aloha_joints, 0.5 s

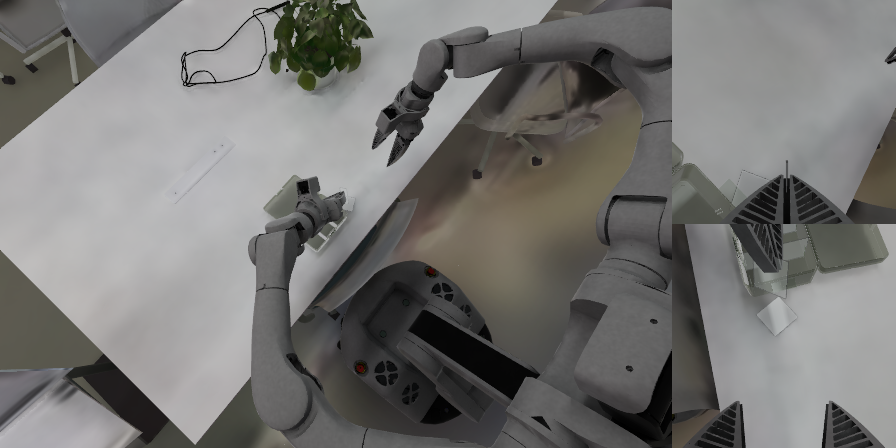R joints 76 -62 -144 -100 50 -28 50, 510 -274 176, 8 30 -95, 97 -25 0, 60. L joints -22 31 86 -79 -95 48 -11, 537 -112 120, 6 -69 -72, -68 -56 47, 1. Camera 308 199 1093, 18 -23 -96, -78 -63 0
[-0.386, 0.549, 1.506, -1.372, -1.664, 0.844, -0.187, 0.00, 1.320, -1.087, -2.505, -1.747, 0.876, -0.494, 0.877, 0.50]

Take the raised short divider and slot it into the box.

[-0.570, 0.467, 1.634, -1.373, -1.373, 0.936, -0.375, 0.00, 1.320, -1.086, -2.505, -1.747, 0.876, -0.493, 0.877, 0.51]
